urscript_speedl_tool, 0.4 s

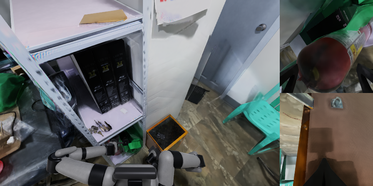R 145 1217 339, 46 81 36, -62 0 79, 0. L -213 1056 392, -2 82 58, -3 57 -82, 89. Camera 1579, -1 76 64, 100 2 0

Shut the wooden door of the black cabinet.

speedl(in_tool([-0.010, -0.002, 0.010, 0.01, -0.01, 0.03]), a=5) # right
rq_move(255) # right
speedl(in_tool([0.000, 0.000, 0.000, 0.00, 0.00, 0.00]), a=5) # left
rq_move(3) # left
